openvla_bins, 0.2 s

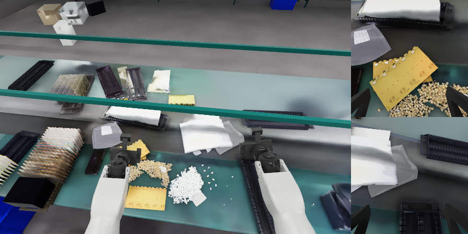R 363 128 832, 11 -21 97, 98 -12 -13, 89. L -230 161 843, -7 -17 98, 99 10 9, 89. Base. Camera 965, 0 -66 -76

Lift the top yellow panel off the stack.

128 128 128 128 128 128 253 128 128 128 128 128 128 253 136 127 129
